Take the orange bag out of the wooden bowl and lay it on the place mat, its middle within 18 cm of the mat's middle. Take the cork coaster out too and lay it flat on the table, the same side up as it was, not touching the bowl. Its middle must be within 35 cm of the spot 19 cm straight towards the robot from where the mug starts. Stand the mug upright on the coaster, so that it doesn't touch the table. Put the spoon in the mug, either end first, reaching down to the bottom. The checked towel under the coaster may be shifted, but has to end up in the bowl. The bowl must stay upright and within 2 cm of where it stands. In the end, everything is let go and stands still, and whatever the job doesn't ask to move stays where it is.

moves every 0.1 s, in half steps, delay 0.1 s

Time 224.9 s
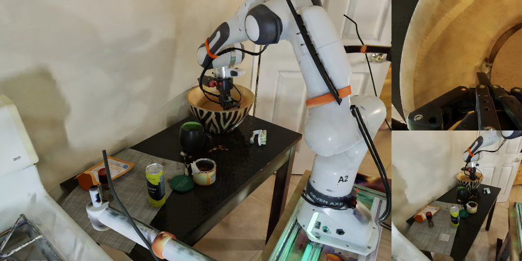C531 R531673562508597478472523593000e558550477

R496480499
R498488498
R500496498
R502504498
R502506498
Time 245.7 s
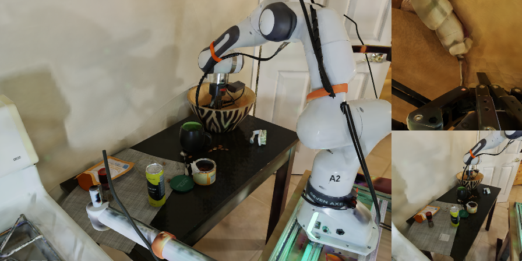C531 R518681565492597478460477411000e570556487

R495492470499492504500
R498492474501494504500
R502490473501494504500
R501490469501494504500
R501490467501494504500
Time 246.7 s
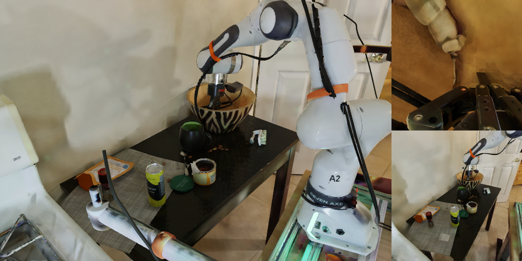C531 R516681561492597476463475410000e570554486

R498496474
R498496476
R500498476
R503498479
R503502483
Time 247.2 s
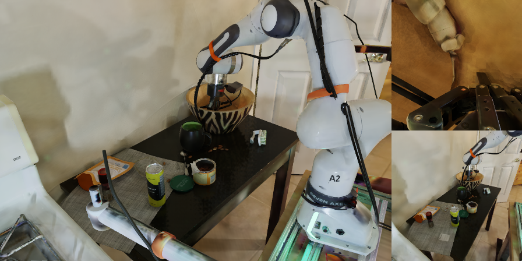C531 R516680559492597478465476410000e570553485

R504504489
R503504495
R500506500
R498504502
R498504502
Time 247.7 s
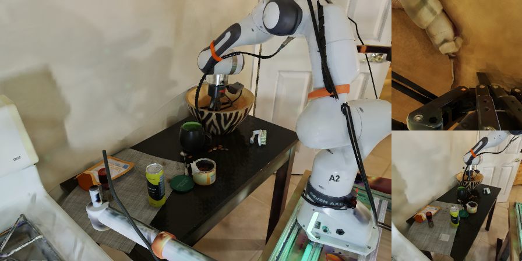C531 R516680557491597477465476409000e571551483

R498504502
R498504502
R505490515502488500500
R509474529506474499500
R522464535508462497500
R533454539511454494500
R544452535511454494500
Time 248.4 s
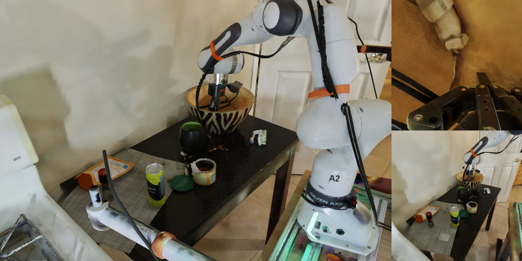C531 R517679558492597478476477406000e571551483

R548454531511458494500
R546458523509466494500
R537468516507476493500
R534472511505480493500
R532474507505480493500
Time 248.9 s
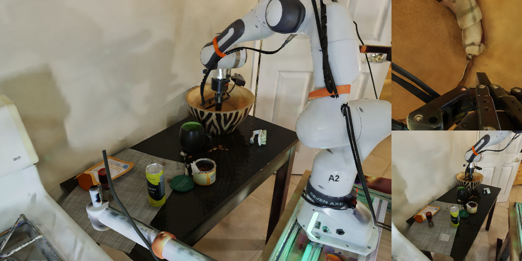C531 R522674562496598482497482402000e573549482

R534472507505480493500
R534472509507480493500
R536470510507480493500
R532472509507482493500
R526474510505488493500
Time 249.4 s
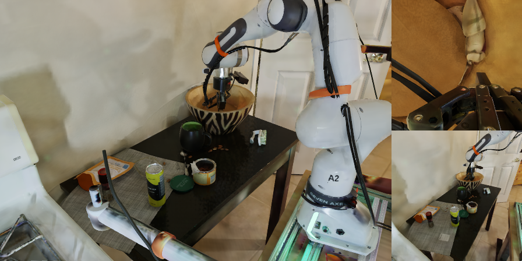C531 R525673562499599484508484402000e574547481

R520478509505492495500
R516480510505496495500
R516482510505496495500
R516482512505498495500
R512484510503498495500
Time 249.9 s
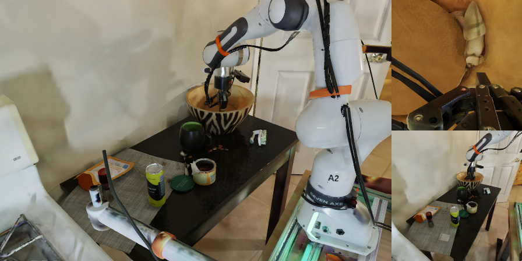C531 R526672563500599485511485402000e574546480

R509488505
R504494501
hold
hold
hold
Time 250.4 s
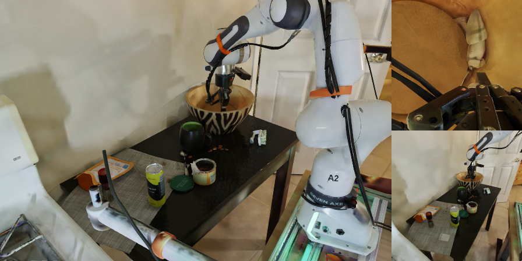C531 R528670564501599486513486402000e575545480

hold
hold
hold
hold
R506514499500490500500
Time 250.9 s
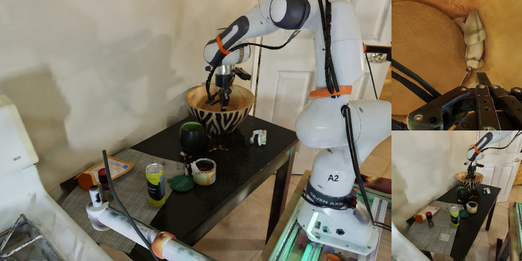C531 R528670563502599486512486402000e575545480

R512524496500480500500
R517532495500472500500
R512530498500476502500
R510530500501478504500
R507528505503478506500
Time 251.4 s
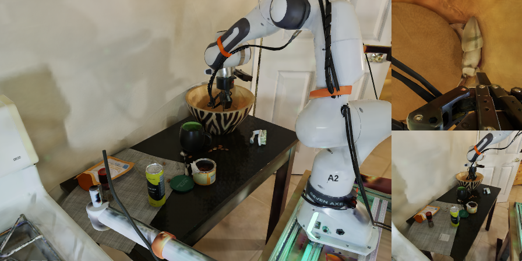C531 R530672561505599485520484403000e575546480

R505530507503478506500
R504530510503478506500
R504532510503478506500
R502532510503478506500
R500528510505482505500
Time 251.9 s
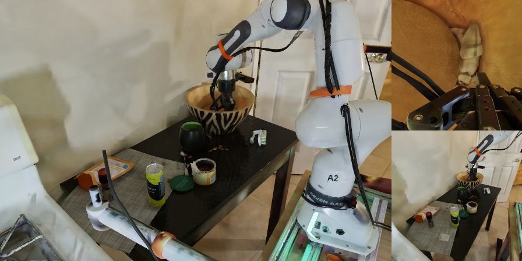C531 R533675560507599484530483406000e575546480

R496522511505488507500
R494518511505490507500
R494514513503492508500
R494512513503494506500
R494512513503494506500
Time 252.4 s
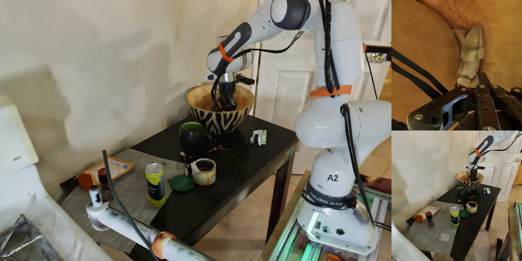C531 R533676560507599485534484407000e576546481

R494512511503496506500
R495510507
R496508503
R496502501
hold
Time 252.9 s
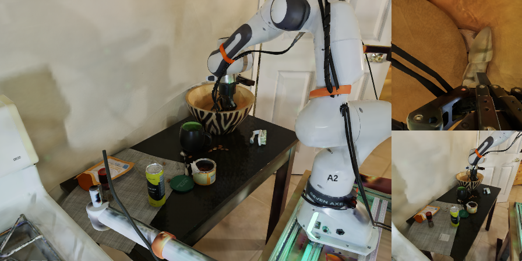C531 R533678562505599487537486408000e576547482

R498496498
hold
hold
hold
hold
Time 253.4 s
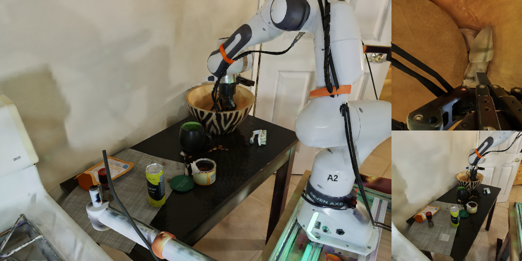C531 R533678562505599487537486408000e576547482

hold
hold
hold
hold
hold
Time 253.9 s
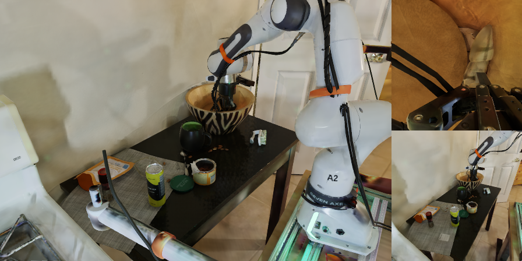C531 R533678562505599487536486408000e576547482

R500504500
R500510500
R500510500
R500516500
R500522502
R500522502
R499528504
R499532506
R499528506
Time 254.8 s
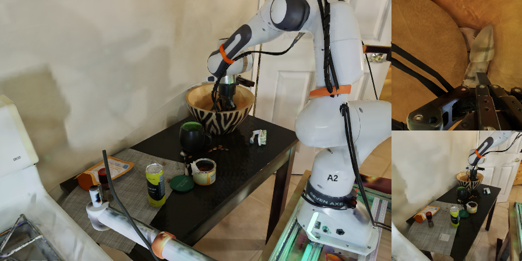C531 R532679562505599486536486408000e576548482

R499530508
R498532512
R498528512
R500524512
R500520512
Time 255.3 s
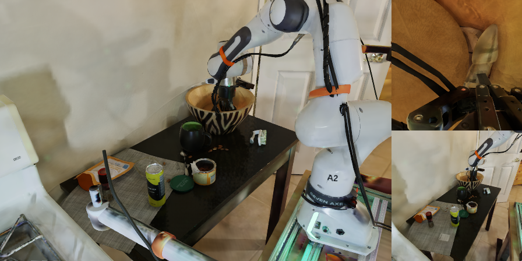C531 R532681561504599486536486408000e576549483

R500520512
R500520512
R500520512
R500500500500500500500
R500500500
hold
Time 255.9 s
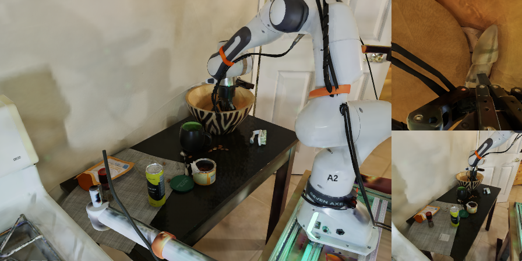C531 R532681562504599486536486408000e576549483

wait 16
R501504496
R503506491
R506510487
R507512483
R507512483
R505512483
R505512483
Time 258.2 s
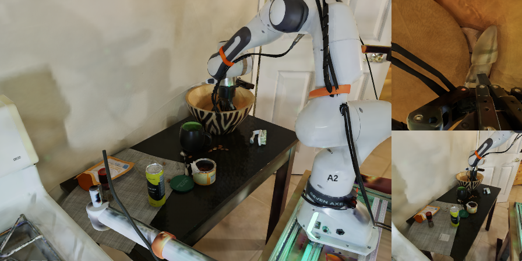C531 R532681562504599486536486408000e576549483

R506510485
R506510485
R506510485
R506510485
R506510485
R506510485
R506510485
R506510485
R506510485
R506510485
R502494489
R501478496
R502474502491508497514
R501470508483514495509
R502472514474522492517
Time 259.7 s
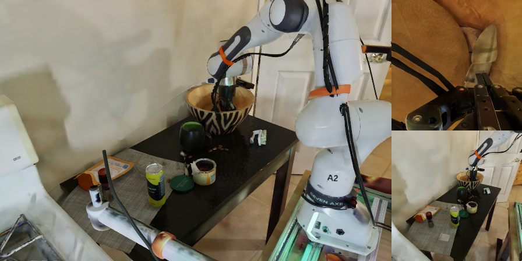C531 R532680561504599485535484408008e575549483

R501482520470524489509
R498494523472526488509
R496504525470528489512
R496506525470528489512
R496504523472528488509
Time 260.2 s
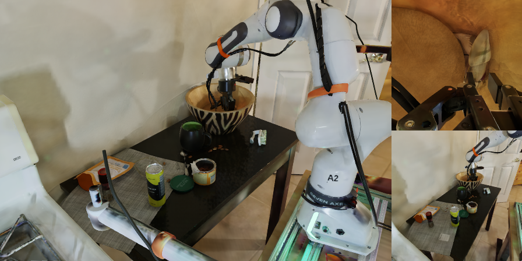C531 R533678563505595469523468408028e574556488

R495502521480520491500
R496500515487514492500
R495496509493510493500
R496492503495508495500
R498490500495508495500
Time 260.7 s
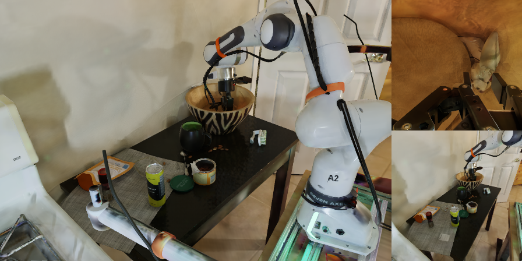C531 R533679566505591460516459410033e573565494

R502490500495506495500
R502492500497506496500
R502496500
hold
hold
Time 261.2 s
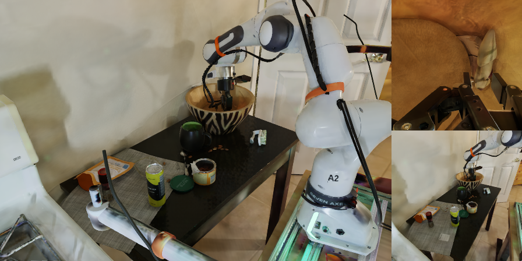C531 R533678566506591458512458410033e572567494

hold
hold
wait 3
R503504495
R505508493
R506514489
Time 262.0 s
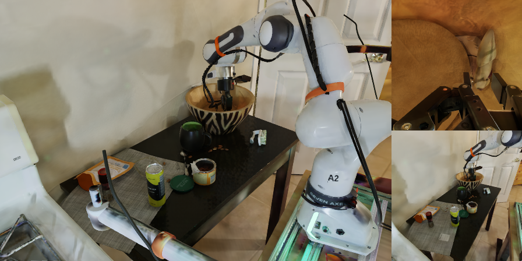C531 R533678566506591458512458410033e572567494

R506512489
R506516489
R507518491
R507516493
R507520493
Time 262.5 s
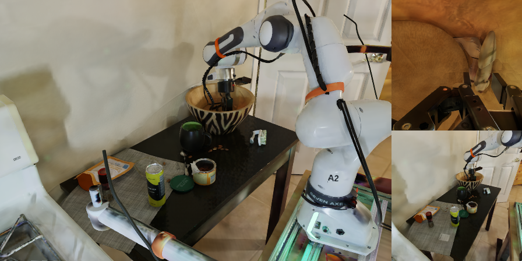C531 R533680564506590456511456411033e572567494

R505520493
R505518495
R505518495
R500500500500500500500
hold
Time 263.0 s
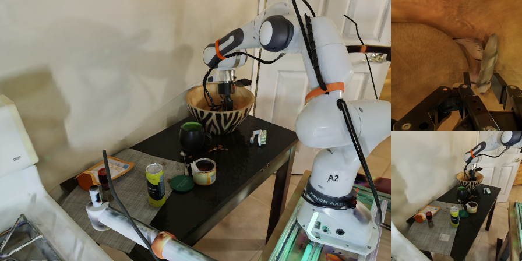C531 R533681563506590456511456411033e572567494

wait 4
R495498497502500502500
R493498493
R492500491
R490504489
R492508489
R492512487
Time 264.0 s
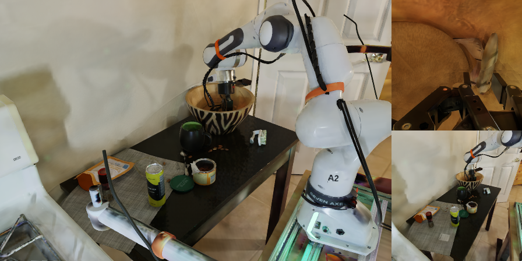C531 R533681563506590456511456411033e572567494

R493516485
R493520483
R493520485
R500500500500500500500
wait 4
R500502502504500501507
R499502504511500502507
R499504506515500504509
R499504508521500503500
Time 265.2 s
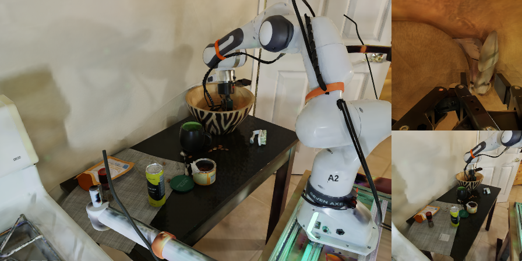C531 R533682564506590457512457411040e572566494

R501502508523500504508
R503502506525500504500
R507500503519500503500
R508496499514498500500
R510492498510498498500
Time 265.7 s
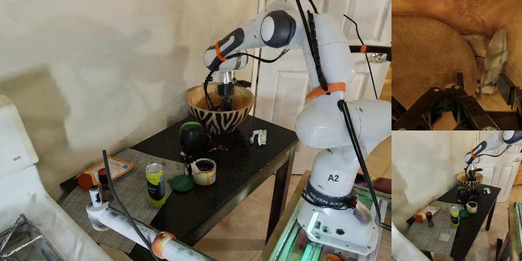C531 R532683565504594465512465407048e573562492

R510492500508498499500
R510492500508498499500
R510492498506498499500
R508496497
R506498497
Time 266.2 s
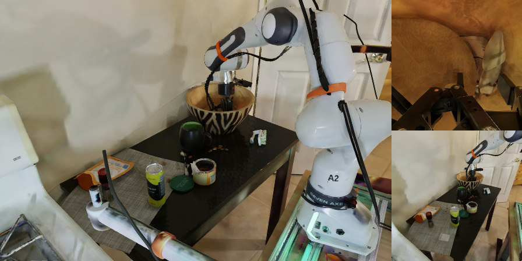C531 R532682565504595468513468406048e573560491

hold
hold
R500504502
R499502504
R497502505
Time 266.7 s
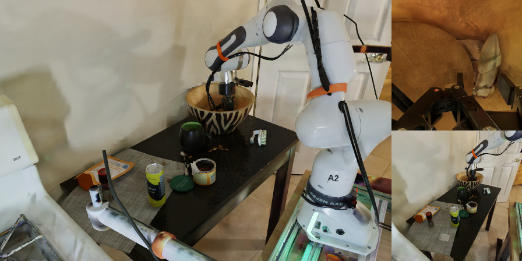C531 R533682565505595469513469406048e573559490

R496502503
R496502503
R496502503
R496502503
R496502503
R496502503
R496502503
R496502503
R496502503
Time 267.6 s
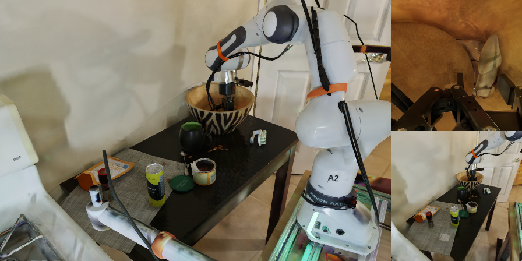C531 R533682565505595469513469406048e573559490

R496502503
R496502503
hold
hold
hold
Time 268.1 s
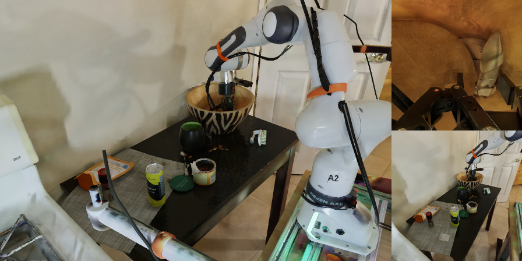C531 R533682565504595469513469406048e573559490

hold
hold
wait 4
R502502498504500499500
R502504498508500501500
R502506498512500500500
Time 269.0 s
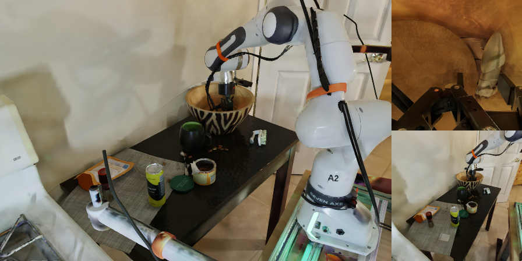C531 R533682566504595469513469406048e573559490

R502510498514500502500
R505508493516502501500
R507504491518502501500
R500500500500500500500
R500500500500500500500
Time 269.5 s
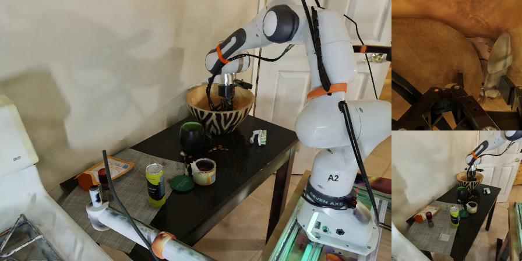C531 R532684566503597474514474404048e573558490

hold
hold
hold
hold
hold
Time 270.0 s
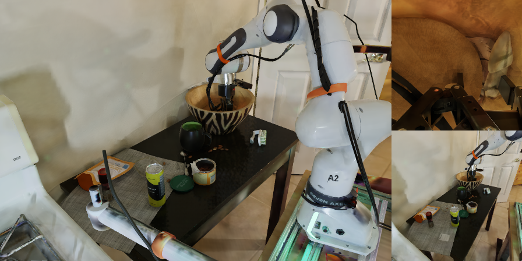C531 R532684567503597474514474404048e573558490

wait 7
R501500496500500500495
R501500494500500500495
R503500491500502500492
R504498489
R504500487500502498493
R504502485
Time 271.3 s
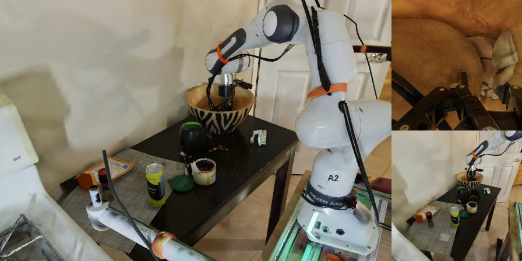C531 R532684566503596474514474405039e573558490

R504504485500502500492
R505506483500502500493
R503506483500502500493
R503506483500502500493
R503506483
R503506483
R503506483
R503506483
R503506483
R503506483
R502502488
R501500494502500500490
R501498496504500501490
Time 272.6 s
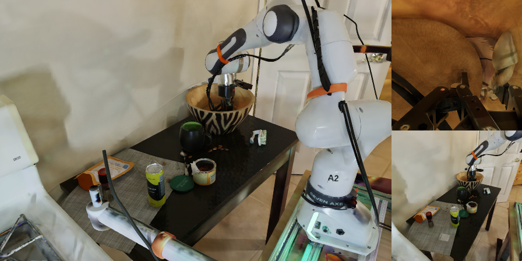C531 R532684566503596474514473405037e573558490

R500496498506500501490
R499496496511500502490
R499496496512500502490
R501494496517500503490
R501494494519500503490
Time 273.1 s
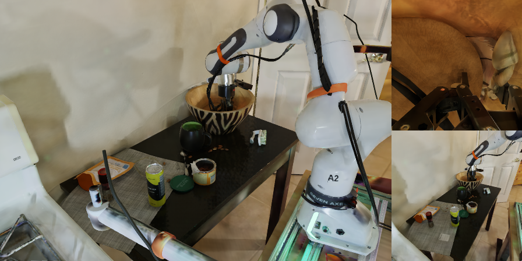C531 R532684566503597475514475404037e574557489

R503494493519500503490
R503494493518500501490
R505492493518500501490
R505492493518500501490
R505492495516500499490
